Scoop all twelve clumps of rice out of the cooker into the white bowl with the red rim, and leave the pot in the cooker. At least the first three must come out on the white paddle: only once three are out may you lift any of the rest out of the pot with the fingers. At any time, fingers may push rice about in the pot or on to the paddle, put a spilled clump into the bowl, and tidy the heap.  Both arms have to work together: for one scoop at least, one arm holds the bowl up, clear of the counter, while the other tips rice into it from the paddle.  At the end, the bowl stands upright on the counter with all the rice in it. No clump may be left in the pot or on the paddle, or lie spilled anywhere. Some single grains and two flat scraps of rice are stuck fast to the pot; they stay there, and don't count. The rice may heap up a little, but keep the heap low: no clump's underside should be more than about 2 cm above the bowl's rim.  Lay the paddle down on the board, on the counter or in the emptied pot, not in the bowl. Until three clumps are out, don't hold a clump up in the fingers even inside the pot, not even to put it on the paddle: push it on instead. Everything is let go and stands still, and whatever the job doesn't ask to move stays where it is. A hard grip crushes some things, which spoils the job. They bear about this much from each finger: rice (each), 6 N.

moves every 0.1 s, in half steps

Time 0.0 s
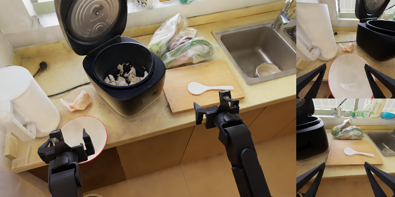C557 R554661352478535591597498524099e595674244 L437661319473535590596501528099e460674205

R509504513493490490460
R515504527487480480460
R533494545489478472460
R534490549491478472475
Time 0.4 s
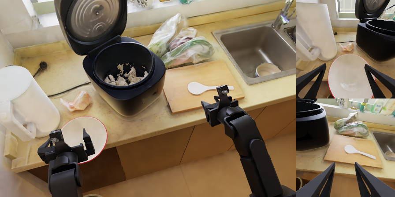C557 R555663355470547583591490539046e604670252 L437661319473535590596501528099e460674205

R528496546489478474491
R529502544485478473500
R528500546487476473500
R526500545487476473500
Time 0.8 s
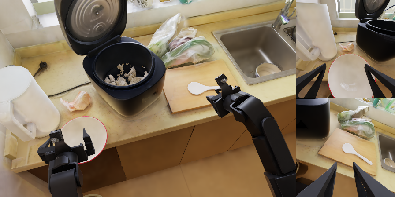C557 R560664362465561571580480557040e615662265 L437661319473535590596501528099e460674205

R531504544486478471500
R527502543487478473500
R531504544487478473500
R531508542485478473500
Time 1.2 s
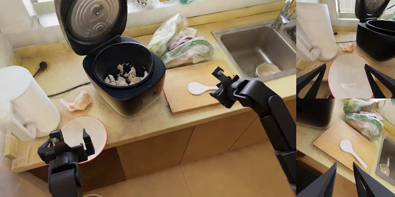C557 R563666368465574557563474573040e622652278 L437661319473535590596501528099e460674205

R533508545485480473500
R533508545485480473500
R533510545483480472500
R535512545483480472500
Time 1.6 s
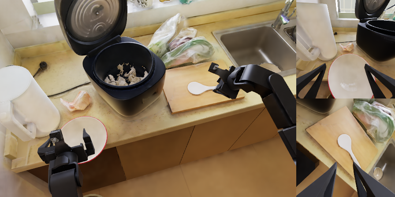C557 R567669374470586542543473586040e624641291 L437661319473535590596501528099e460674205

R535512545485480473500
R538516542485480473500
R540518543483480472500
R542516543483482472500
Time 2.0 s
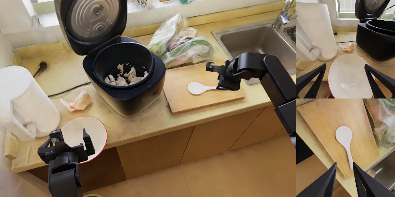C557 R572673381480594527521477595040e620631304 L437661319473535590596501528099e460674205

R534512541486484475500
R519512535487486480500
R505514524488488484500
R499504516494494492500
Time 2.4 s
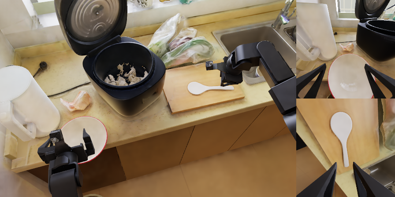C557 R577676386490598518508482598040e615621313 L437661319473535590596501528099e460674205

R504500514496496493500
R508502515495492490500e481458528
R503498520495492490500e474450534
R506494523496492486500
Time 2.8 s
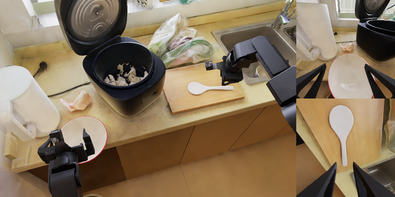C557 R579677388494599514502486599040e612615317 L437661319473535590596501528099e460674205

R503500518495492488500
R500502515496494491500
R499496510500496494500
R500492508
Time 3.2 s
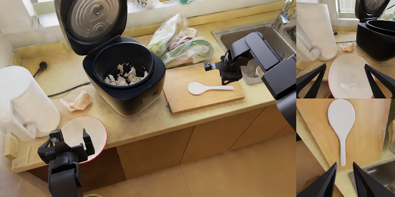C557 R579678389498599511498489599040e608611321 L437661319473535590596501528099e460674205

R498490506
R498490508
R496490507
R496490507
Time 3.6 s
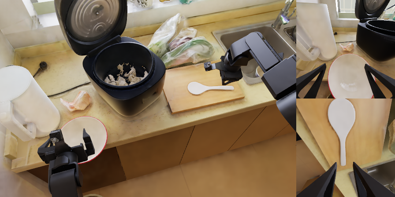C557 R579678389498599511498489599040e607611321 L437661319473535590596501528099e460674205

R496492507
R496494505
R498498501
hold
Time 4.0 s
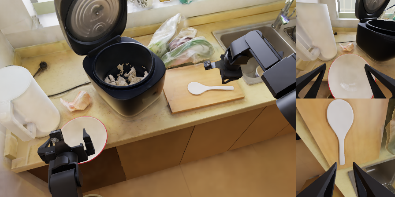C557 R579677390499599512497488599040e607610321 L437661319473535590596501528099e460674205

hold
hold
R488520499
R480534496
R480542490
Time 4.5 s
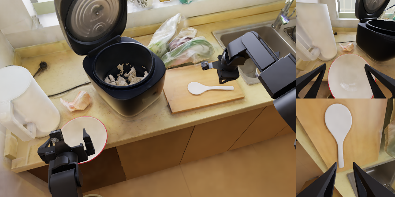C557 R576679391498599514497486599040e605610322 L437661319473535590596501528099e460674205

R491532489
R504538487
R510540488
R506540487
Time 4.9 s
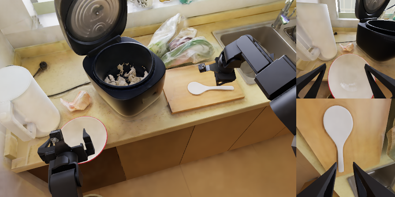C557 R575682391498599514498486599040e604611322 L437661319473535590596501528099e460674205

R502536486
R504534487
R505534489e493500502
R506534487e491500504
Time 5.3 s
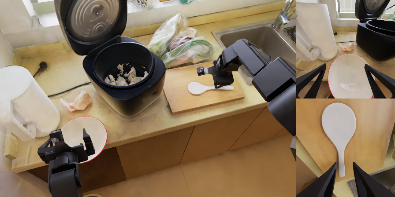C557 R574687390498599513497487599040e602612322 L437661319473535590596501528099e460674205

R507524490
R504514495
R504510495
R502508494
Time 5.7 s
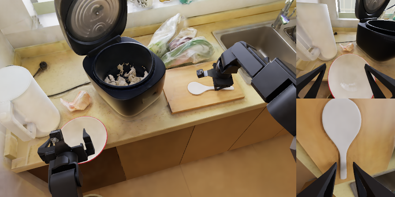C557 R575689390499599512497488599040e601611323 L437661319473535590596501528099e460674205

R503506497
R501504496
R501506496
R501504498
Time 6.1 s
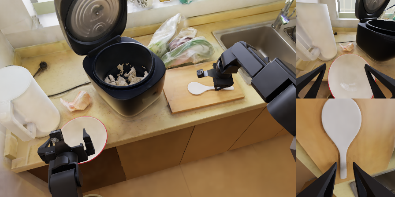C557 R575689390499599512497488599040e601611323 L437661319473535590596501528099e460674205

R501504498
R501504498
R502504499
R503504497
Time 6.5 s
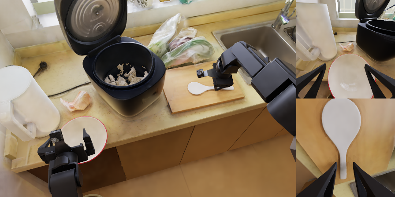C557 R574689390499599513497487599040e601611323 L437661319473535590596501528099e460674205

R501502496
R502504499
R501504498
hold
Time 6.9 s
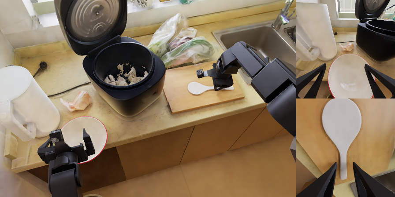C557 R574689389498599512497488599040e601612323 L437661319473535590596501528099e460674205

hold
R501506498
R501512498
R501518498
R501518498
R501516498
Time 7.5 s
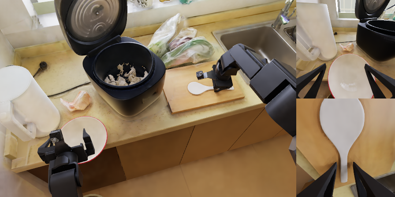C557 R575691389498599512498488599040e600612323 L437661319473535590596501528099e460674205

R500500500
R500500500500500500500
R500498500
hold
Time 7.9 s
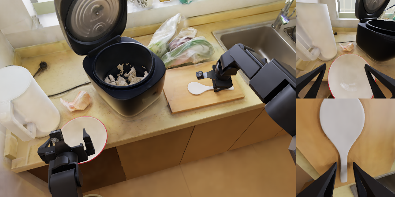C557 R575691390499599512497488599040e600612323 L437661319473535590596501528099e460674205

hold
R502498501499500502495
R502498501499500502495
R504498501501500498495
R506498502501500498495
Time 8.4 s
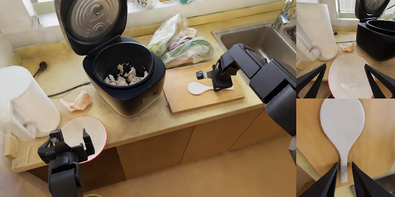C557 R574691389498599512497488599033e600612323 L437661319473535590596501528099e460674205

R500498500500500500495
R500498500500500500495
R499498502502500501495
R499498502502500501495
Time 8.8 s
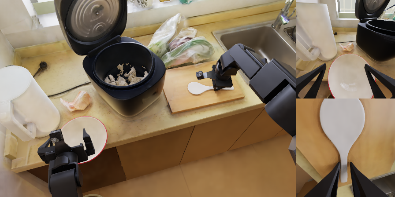C557 R575691389499599512497488599025e600612323 L437661319473535590596501528099e460674205

R500500500499500502495
R502500499500500500495
R506500500501502498495
R502500501499502502495
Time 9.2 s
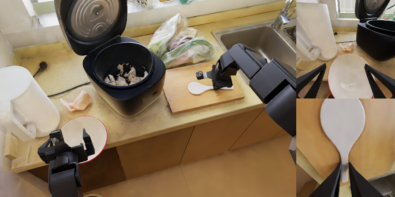C557 R574691389499599512497488599018e600612323 L437661319473535590596501528099e460674205

R502500501499500502495
R504498501500500500495
R504498501501500498495
R503498503501500498495
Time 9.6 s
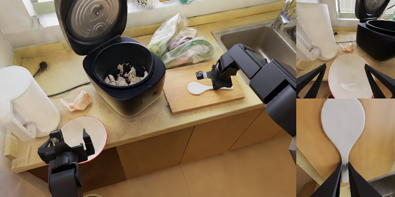C557 R574691389498599512497488599016e600612323 L437661319473535590596501528099e460674205

R504498501500500500509
hold
hold
hold
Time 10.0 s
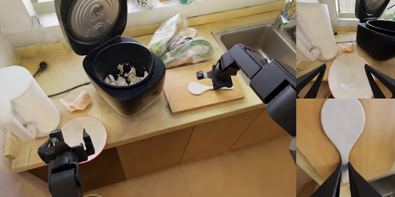C557 R574691389498599512497488599016e601613322 L437661319473535590596501528099e460674205

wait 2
R499498489500512508500
R498498477499526518500
R499504468499530525500
R500510463498530522500
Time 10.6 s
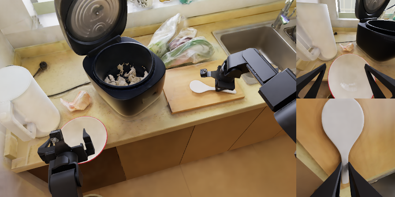C557 R576691385491599512517490598016e609619316 L437661319473535590596501528099e460674205

R491502468501530517500
R487500471502532513500
R488500469502532509500
R490500470500532506500
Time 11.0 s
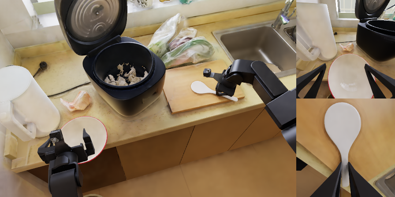C557 R576691380489598515543491590016e616630307 L437661319473535590596501528099e460674205

R488498469500530506500
R489496472498532506500
R490496470498534506500
R487498471501532504500
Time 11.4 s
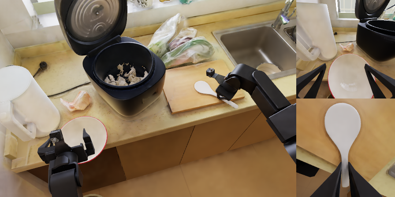C557 R577691376492598516566493575016e619637300 L437661319473535590596501528099e460674205

R482500468500530506500
R482500468500532506500e510520474
R475500478500516506500e507504490
R479500477499510502500
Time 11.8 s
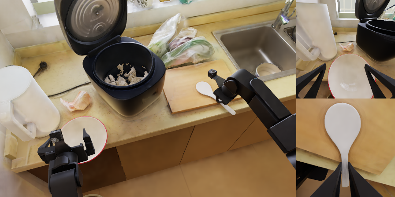C557 R576690372493598518579495561016e621640295 L437661319473535590596501528099e460674205

R497500480498522501500
R494502477499520502500
R490504478499518504500e509502492
R483502479498518506500e509496496
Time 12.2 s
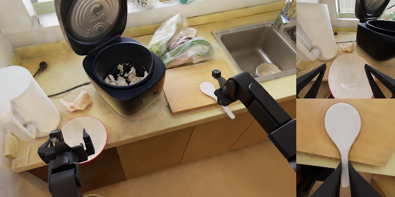C557 R576691368494598517589497546016e622642293 L437661319473535590596501528099e460674205

R490500478498516499500
R496498484500514500500
R493504488
R492506491e504496499
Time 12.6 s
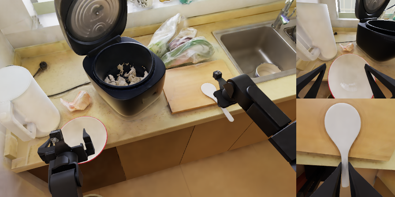C557 R576690367496598518592496540016e622642293 L437661319473535590596501528099e460674205

R493502496e503494503
R495500496
R496496501
R494498498
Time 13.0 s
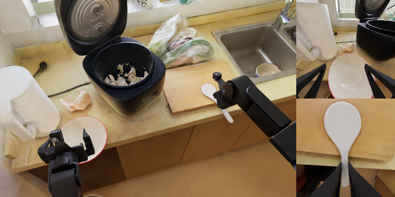C557 R576691366496598517592497540016e623641293 L437661319473535590596501528099e460674205

R496498499
hold
hold
hold
R500500500500500500514
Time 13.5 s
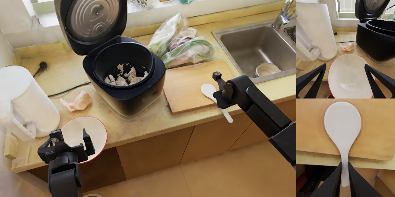C557 R575691366496598517592497540018e623641293 L437661319473535590596501528099e460674205

R500500500500500500512
R500500500500500500508
hold
hold
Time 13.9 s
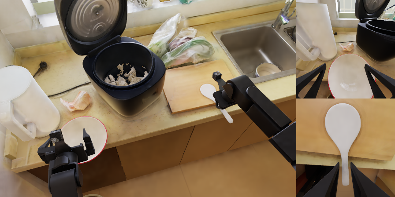C557 R575691366496598517592497539028e623641292 L437661319473535590596501528099e460674205

hold
R499502502515498506500
R499502504530498513500
R507510490530498513500
R508516488530500513500
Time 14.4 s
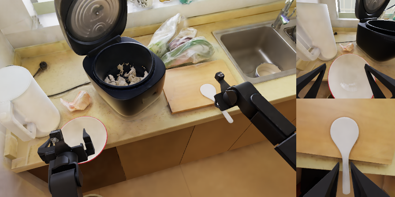C557 R574691368486592537591497540028e627643286 L437661319473535590596501528099e460674205

R506506495533500514500
R504504495533500514500
R508508494532500513500
R508510494530500513500
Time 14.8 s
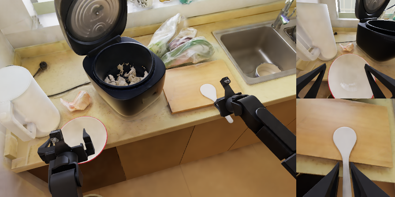C557 R573690369477579557592498540028e630646278 L437661319473535590596501528099e460674205

R510508495530500511500
R506508493532500513500
R502512492531498515500
R503516490529500515500
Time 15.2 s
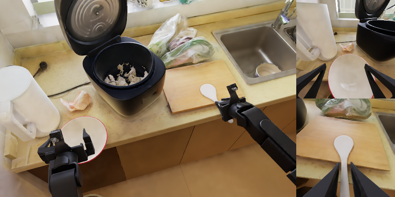C557 R574688370468555577591496541028e632649270 L437661319473535590596501528099e460674205

R502520492529502515500
R500526492527502514500
R503532488510502507500
R505530491
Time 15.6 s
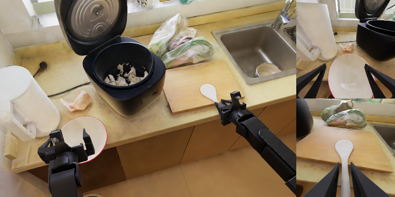C557 R574689369464540585591497540028e631652265 L437661319473535590596501528099e460674205

R504518495
R503514497
R501514496
R501514496
